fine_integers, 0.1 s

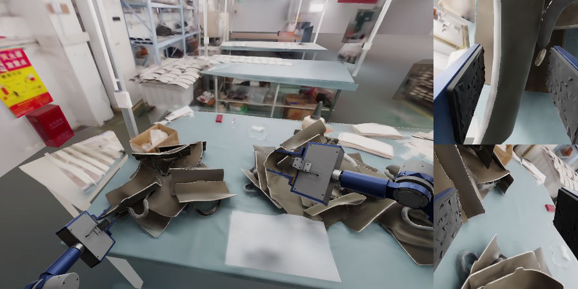R 541 -195 354, 70 61 -37, 67 -40 62, 61. L 499 418 104, 91 0 -42, -35 -57 -74, 40. Base. Camera 114 2 753, 79 0 -61, 0 -100 1
54094,-19530,35351,19482,17093,17606,6131,49915,41841,10437,-20381,10613,-12933,3970,0,0,0

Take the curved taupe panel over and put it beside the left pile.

54091,-19522,35361,19463,17082,17613,6203,48293,41908,11609,-20413,10656,-12893,4460,0,0,-5
